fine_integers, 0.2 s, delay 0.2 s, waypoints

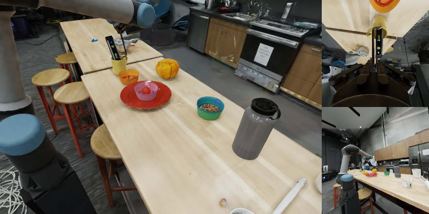R 618 284 264, 16 78 -61, -98 18 -2, 12. Camera -4 -547 522, 60 52 -61, 66 -75 0
61807,28427,26354,-14964,17805,7127,1237

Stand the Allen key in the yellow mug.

61556,32605,26196,-14811,17972,8049,32
